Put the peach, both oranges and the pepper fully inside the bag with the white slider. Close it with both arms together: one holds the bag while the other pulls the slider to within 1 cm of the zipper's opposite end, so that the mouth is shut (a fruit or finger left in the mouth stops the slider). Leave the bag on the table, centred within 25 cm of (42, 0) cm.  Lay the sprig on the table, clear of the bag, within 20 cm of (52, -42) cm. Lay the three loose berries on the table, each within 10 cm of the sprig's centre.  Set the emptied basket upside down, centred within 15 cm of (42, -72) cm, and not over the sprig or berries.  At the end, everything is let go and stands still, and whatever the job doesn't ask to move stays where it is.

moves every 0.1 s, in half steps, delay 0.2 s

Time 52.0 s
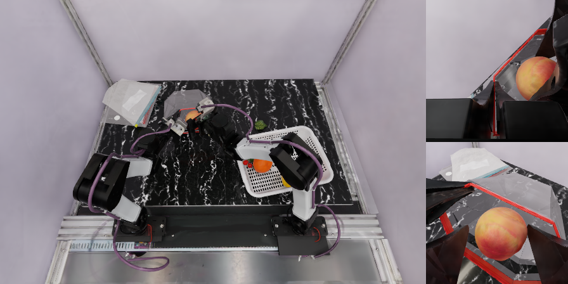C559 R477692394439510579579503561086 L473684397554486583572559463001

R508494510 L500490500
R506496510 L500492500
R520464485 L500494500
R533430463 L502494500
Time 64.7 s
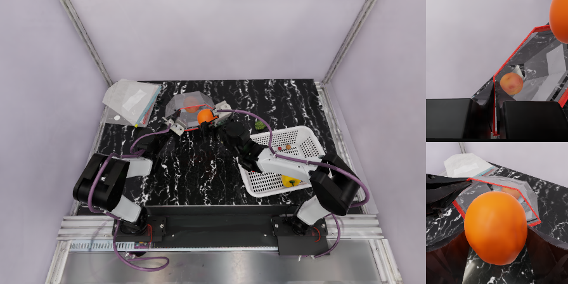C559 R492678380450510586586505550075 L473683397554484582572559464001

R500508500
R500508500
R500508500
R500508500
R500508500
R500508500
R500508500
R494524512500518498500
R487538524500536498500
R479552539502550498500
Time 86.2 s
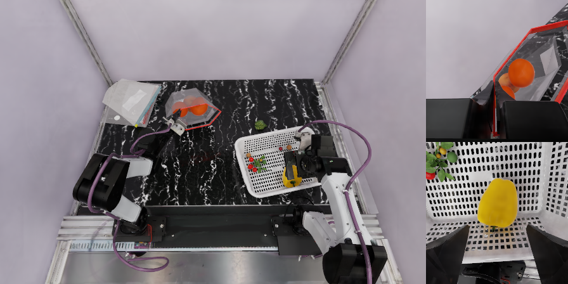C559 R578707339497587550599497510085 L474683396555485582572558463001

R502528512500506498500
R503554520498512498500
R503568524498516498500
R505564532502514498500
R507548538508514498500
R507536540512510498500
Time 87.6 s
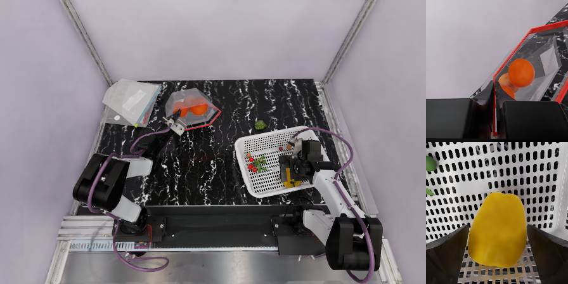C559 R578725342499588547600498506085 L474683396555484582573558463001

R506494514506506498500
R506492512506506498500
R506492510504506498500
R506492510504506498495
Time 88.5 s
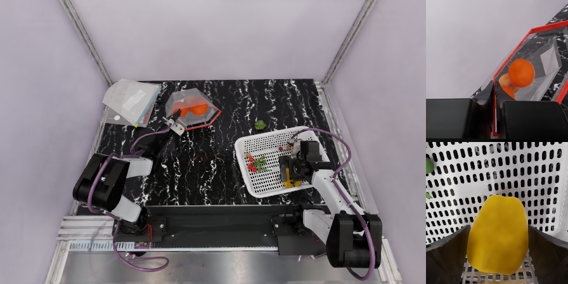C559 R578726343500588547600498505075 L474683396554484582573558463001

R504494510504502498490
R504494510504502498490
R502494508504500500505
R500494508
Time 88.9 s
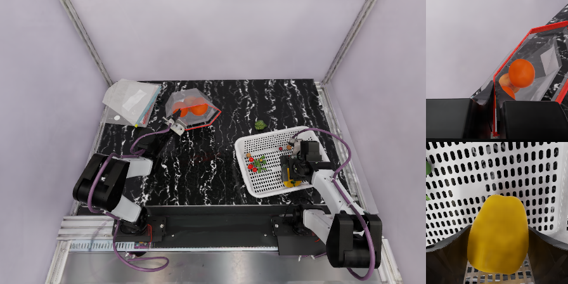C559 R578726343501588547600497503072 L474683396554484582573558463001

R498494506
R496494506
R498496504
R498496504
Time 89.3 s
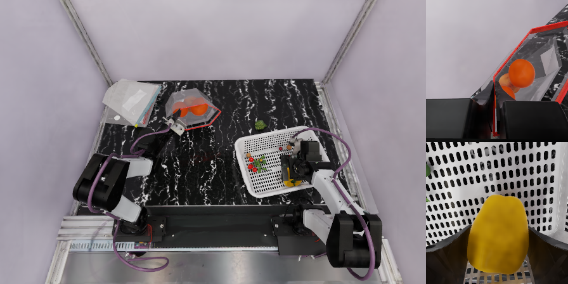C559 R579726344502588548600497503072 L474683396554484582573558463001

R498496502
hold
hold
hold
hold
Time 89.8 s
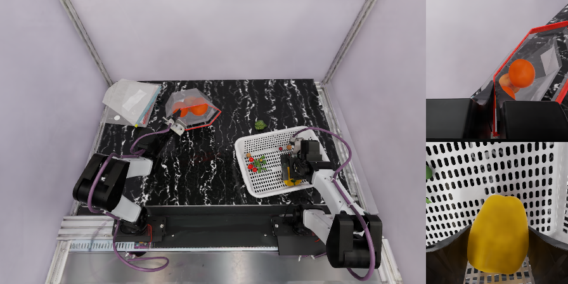C559 R579725344502587549600497503072 L474683396554484582573558463001

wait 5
R500454492500498502500
R500406488502496502500
R498362486518490506500
R497350478528486509500
R473386475528482513500
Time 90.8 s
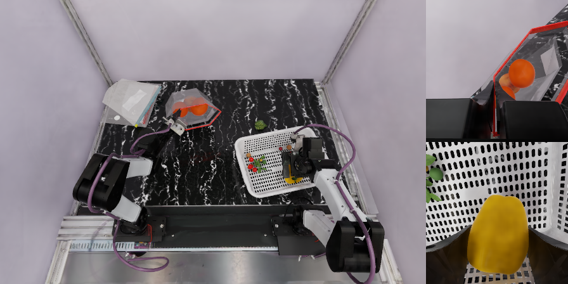C559 R578712347500583556600498504072 L474682396554484582573558463001

R445416481524478513500
R400450511522476513500
R375466535522480515500
R364470560528488515500
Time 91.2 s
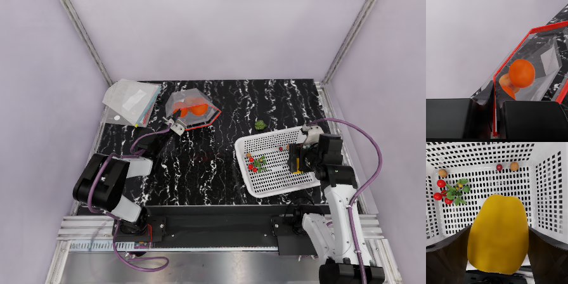C559 R573694346490569571599501514072 L474682396554484582573558463001

R374466581536502515500
R380464593540510517500
R381464599542512517500
R379460599545512519500
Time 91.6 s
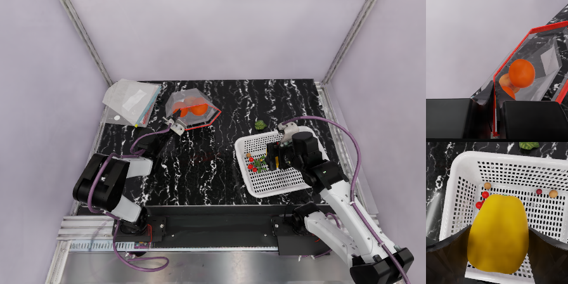C559 R549690351472560575595504531072 L474682396554484582573558463001

R377458599547510521500
R373448600549508523500
R371436600553504525500
R367426598553502527500
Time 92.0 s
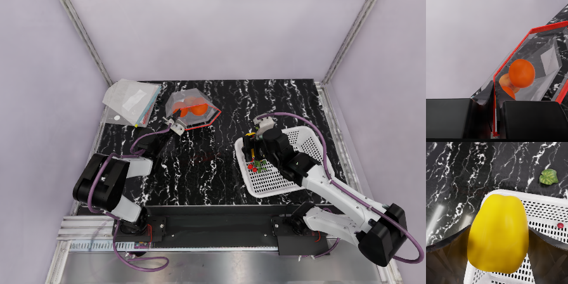C559 R529690362467548581593504535072 L474682396554484582573558463001

R363416598555500529500
R361408596557498528500
R360410592557498526500
R406424567545500521500
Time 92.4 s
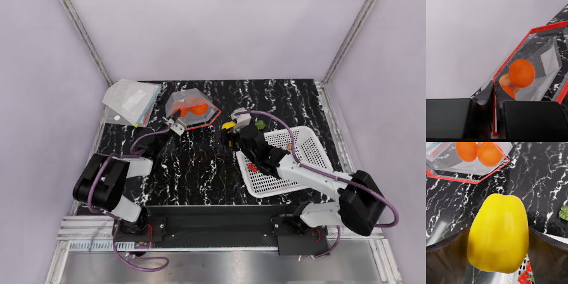C559 R508687375460531587591504540072 L474682396554484582573558463001

R451436541532504517500
R493446520522506511500
R502454514516508510500
R504466512512508508500
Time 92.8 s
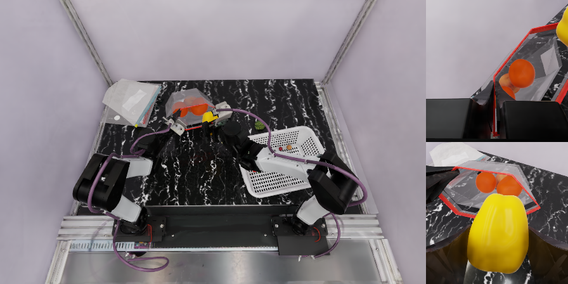C559 R495682382456516588590504544072 L474682396554484582573558463001

R506470510510508506500
R506476508510506506500
R504484506506504504500
R502492502
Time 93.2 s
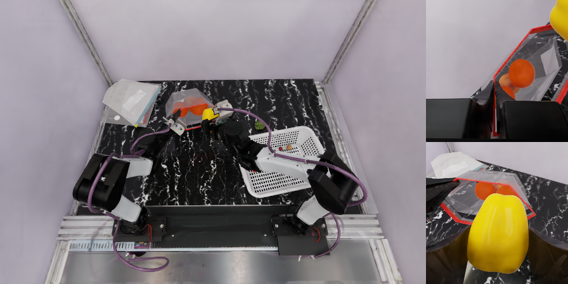C559 R495679383458511590591504542072 L474682396554484582573558463001

hold
hold
R500504498
R500504498
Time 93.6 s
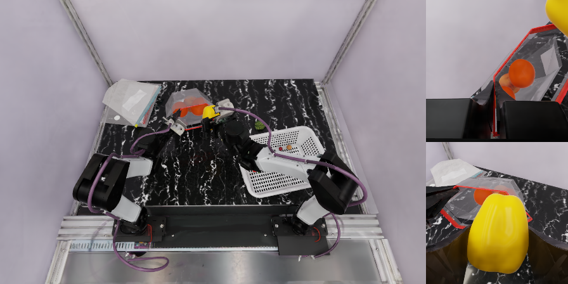C559 R495678384459509591591505541072 L474682396554484582573558463001

R500504498
R500504498
R500504498
R500504498
R500504498
R500504498
R476522509
R454538517500498496500
R435554530
R423564538
R433560546
R445548554
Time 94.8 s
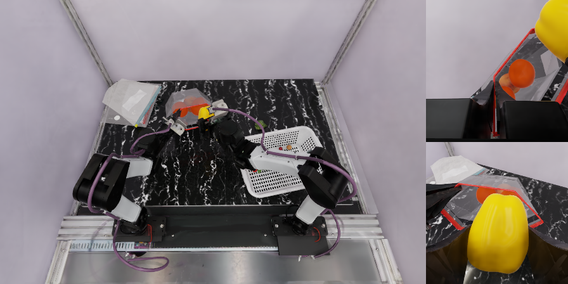C559 R490683386458511590591503542072 L474682396554484582573558463001

R462552557
R470554557
R476552557
R482554561
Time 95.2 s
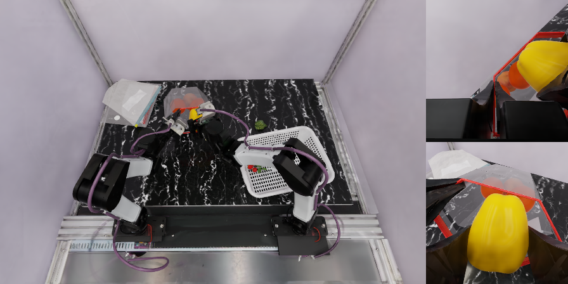C559 R479692393457511590590503543072 L473683397554485583572559464001

R491542548
R501526536 L504496496
R513520528500504500515 L504494496
R515520524500504500515 L504494496
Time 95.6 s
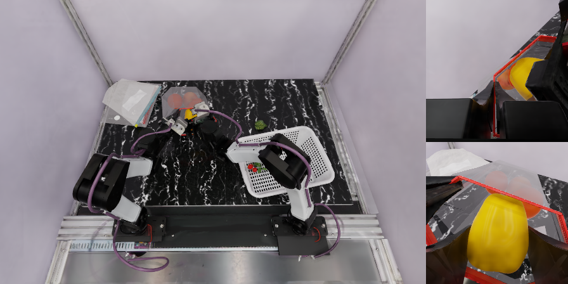C559 R475697397456510589590503544072 L473684397553486583572559464001

R515520522500504500513 L502494496
R514532518496504496500 L502492498
R510540508494502492500 L502492498
R510538504492502492500 L502490498
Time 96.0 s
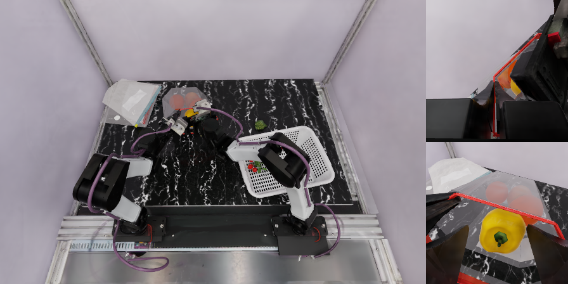C559 R476694400456505590590505544086 L473684397554486583572558463001

R510532504494502492500 L502488498
R525496475494502494500 L500488498506500498500
R539466447494502494500 L500488498506500498500
R566438420494502494500 L500488498506500498500
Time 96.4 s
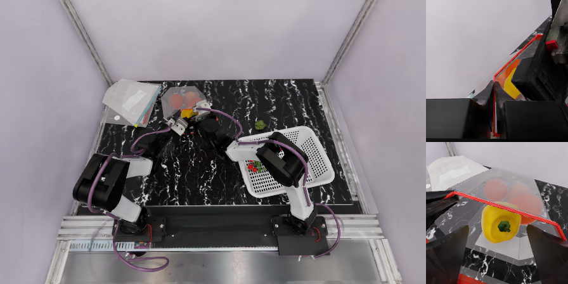C559 R475696400456506590590504544086 L474685397554487583572558462002

R585410402496504496500 L494484502506498498500
R581410406494504502500 L480492509504490502500
R574430418492508508500 L474502515502486504500
R534458425479506525495 L481508527484488506500
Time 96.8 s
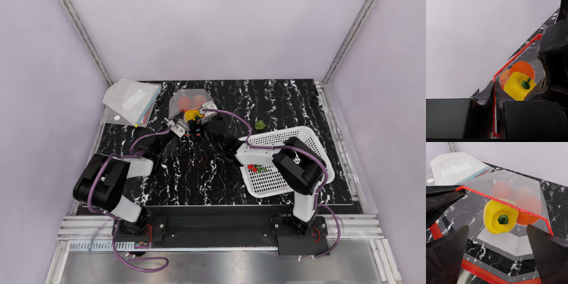C559 R485689391456509589590502544086 L477681394559482578571557459001

R508480426467508541495 L491502536470494505500
R482496426457510553490 L493492548458496503500
R468502425454510561490 L497490550450498501500
R460498425454510567490 L503510546440502502500
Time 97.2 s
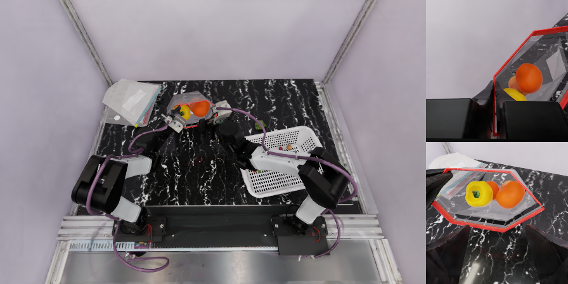C559 R493685384462518591592517535081 L473674400553481582575556465001

R460490431454512571490 L505530544434504502500
R462484439456516571490 L505538540430506500500
R462480443456518571490 L505536536432506500500
R461476447458520571490 L509546522442508500500
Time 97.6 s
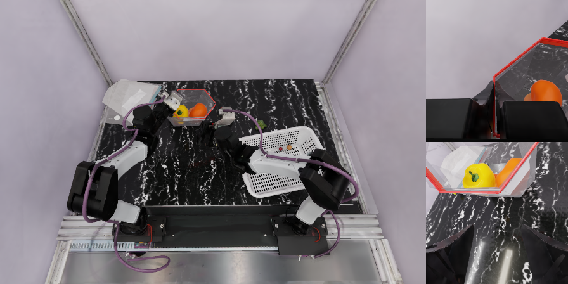C559 R488690376463530588586547520066 L472664408551492586578548459001

R459474453458522571490 L516564508454510501500
R457472461460524571490 L520580493462512503500
R455470467460524571490 L522574491468512505500
R453470477460526569490 L522562491474512505500
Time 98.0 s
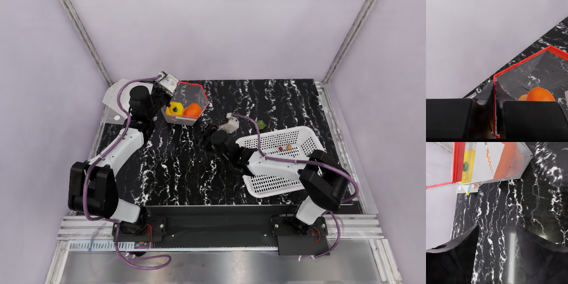C559 R485692372464540584571571497053 L470662411549503587579540454001

R453470481460528567490 L522556493478512503500
R454470483460528567490 L520548493480510503500
R453472481458528567490 L514536494484508502500
R453474481458528565493 L508522494490504502500
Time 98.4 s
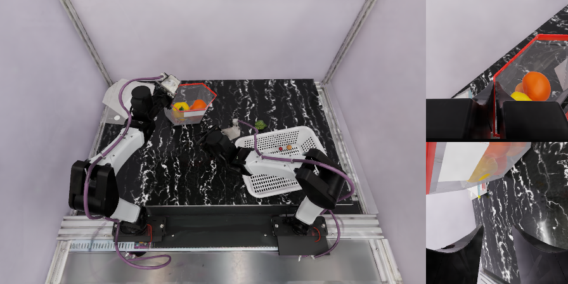C559 R482693372466547581551582474041 L471666410551508586578538450001

R453474481458528565500 L502506496
R457470477469518551500
R463464475483508536500
R467462473493500524500
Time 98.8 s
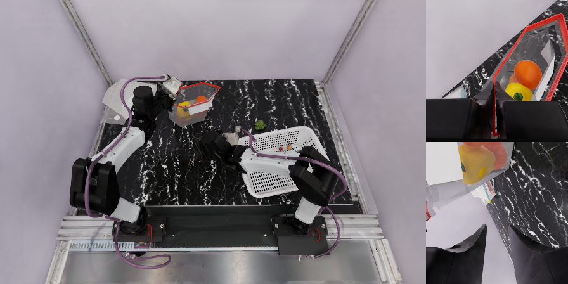C559 R479694375467555576519583448032 L473670409553513584576535446001

R467458473500494518500
R465456473502492516500
R465456475504492514500 L498496502
R469458477504492512500 L498496502
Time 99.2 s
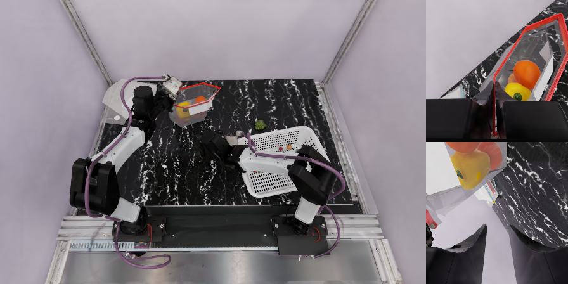C559 R479695374467557575513581444032 L473670409553514584576535446001

R482462488504494510500 L498496502
R494472496504498508500
R500476502504500506500
R502480502504500504500
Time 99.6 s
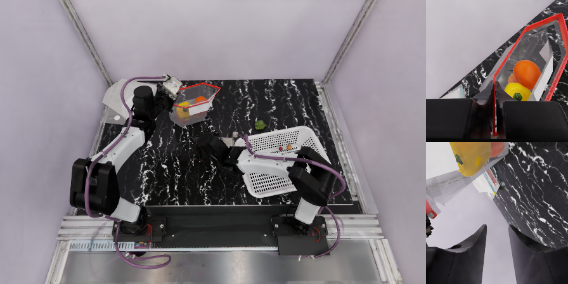C559 R475692371462556574513582444032 L473670409553514584576535446001

R502486504
R502494502
hold
hold
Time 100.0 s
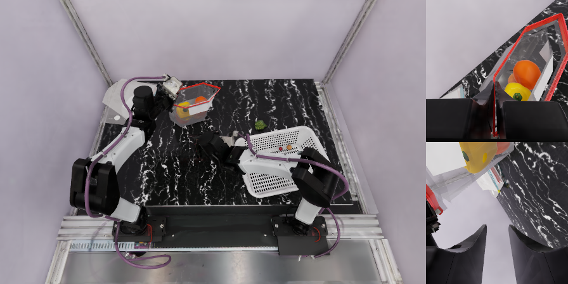C559 R475689371461554574511583445032 L473670409553514584576535446001

R502504500
R502506500
R502506500
R500504500
R502506500
R502506500
R502506500
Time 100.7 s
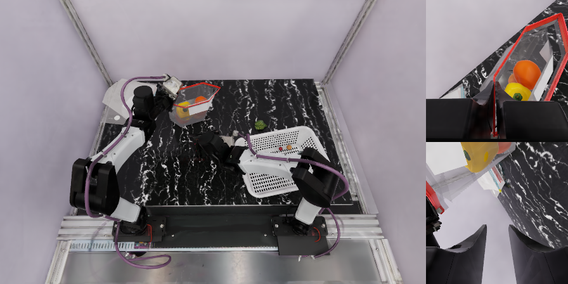C559 R475689371460554575510583446032 L472670409553514584577535446001

R500506500
R500506500
R502504500 L503530480512508508500
R502504500 L505560460524516515500
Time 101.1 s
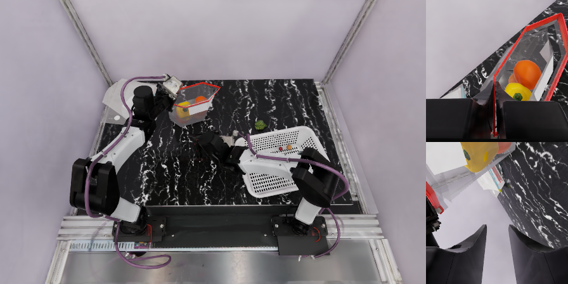C559 R475689371460554575511583446032 L472670409553514584577535446001

R500504500 L508590440535522521500
R500504500 L510602428541526525500
R502504500 L516614424537530525500
R502504500 L518638419529530529500
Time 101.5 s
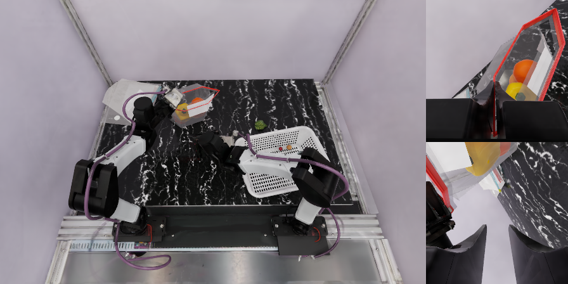C559 R475689371460554575511583446032 L471675405555501583571552452001

R502504500 L518660423519532531500
R500504500 L516682426507532536500
R502504500 L512696434495530542500
R502504500 L508702440483528544500
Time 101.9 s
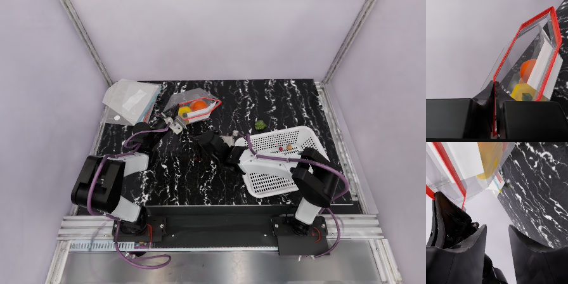C559 R475689371460554575511583446032 L474682396566482573557575466001

R502504500 L499654450493528546500
L501584460515532544500
R500504500 L503556466511526532500
L503546470505520522500
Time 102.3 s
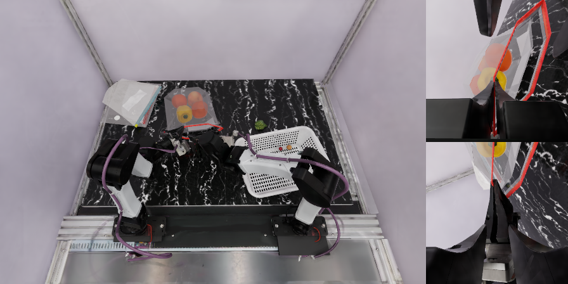C559 R475689371460554575511583446032 L473709390575504566535582455001

L503536472496514510519
L501532474492510506519
L499534476488508502517
L497534478486506502500
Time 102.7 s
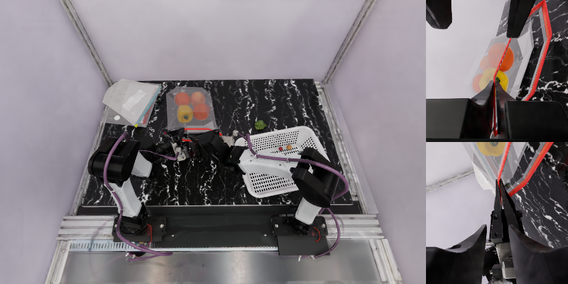C559 R475689371460554575511583446032 L472711389578506562526588459010

L497530480488504500500
L498520488492502500500
L500512494
L487500480
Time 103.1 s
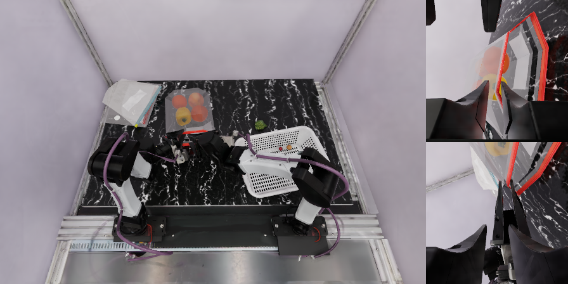C559 R475689371460554575511583446032 L472715386580509560524586455019

L473494463
L462488445
L462470441508502498500
L463462461483494476507
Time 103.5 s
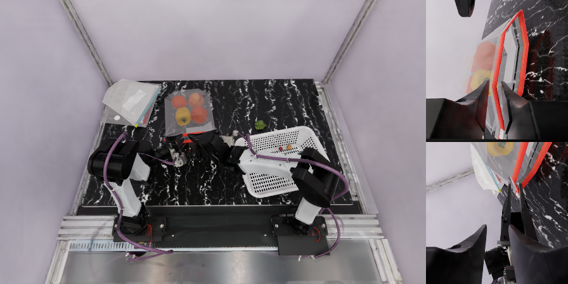C559 R475689371460554575511583446032 L468719380579514560524583450019

L463472479455486455507
L462486495426480436510
L460502495406478423506
L462512497398476417508
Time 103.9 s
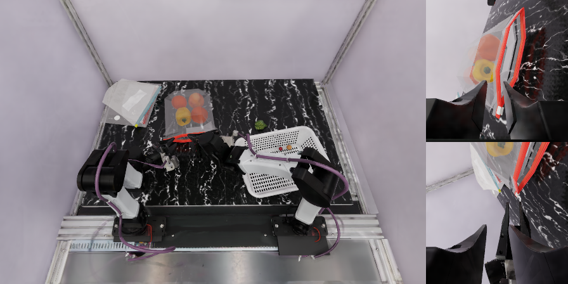C559 R475689371461554574511583446032 L462714375577510564538573443027

L464508501396476411500
L468506505397476409500
L468506505399474407500
L468510507399474405500
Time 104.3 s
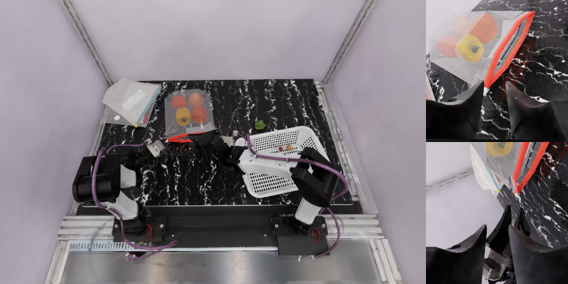C559 R475689371461554574511583446032 L457713374572512569563529428034

L470518509399474403500
L472520513401472401500
L472516515405472401500
L474512519409470398500
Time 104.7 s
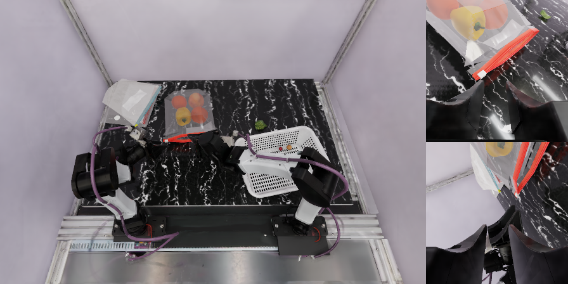C559 R475689371461554575511583446032 L452711376567515573573466440034

L473510525413470398500
L471510529417468400500
L469506533421468402500
L477492527448476429500
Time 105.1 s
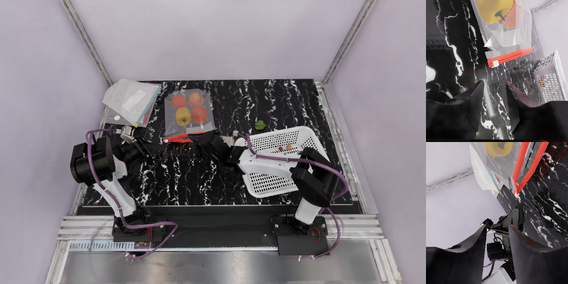C559 R475689371461554574511583446032 L444714381562521576546412487034

L489482522473486457500
L496474516493494480500
L498476514502500492500
L498480512506500496500
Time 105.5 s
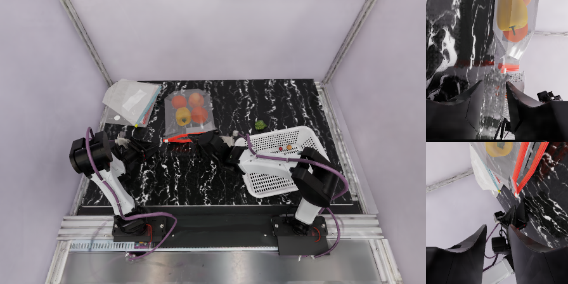C559 R475689371461554574511583446032 L439715385559522577518403514035

L498482512508502500500
L498484512508502500500
L500490508
L502496504
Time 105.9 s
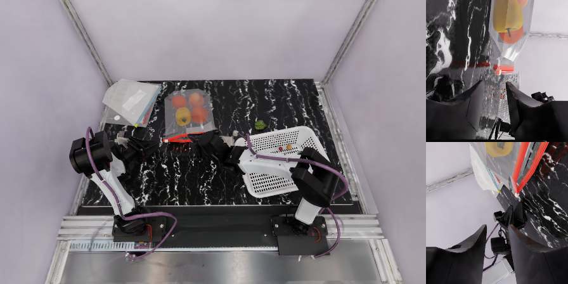C559 R475689371461554574511583446032 L439712387560520578516402513035

hold
L502504498
L500504498
L500504498
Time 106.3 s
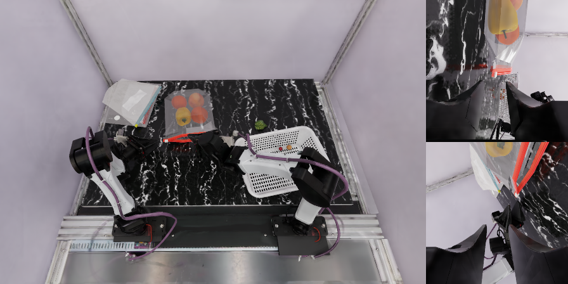C559 R475689371461554574511583446032 L439711387560518578516402511035

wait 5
L512504510498504502500
L523508519498508504500
L529512529498512506500
L535516533498516508500
L535520533496514510500
L533522533496514510500
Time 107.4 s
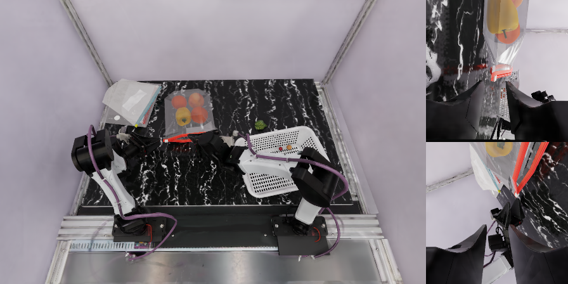C559 R475689371461554574511583446032 L442712390564519574518402509035

L525520523496508508500
L512518514496502506500
L502514504496498504484
L498510504496496504484
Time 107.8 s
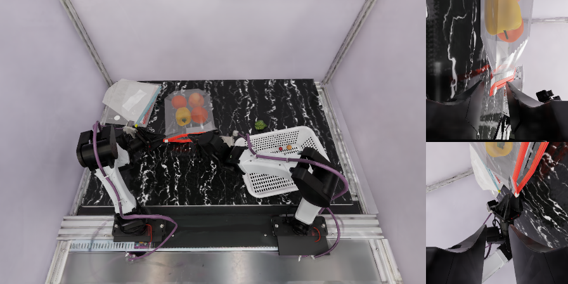C559 R475689371461554574511583446032 L447713393569521569521403508035

L498510504498496504487
L498510504
L498506506
L500506504
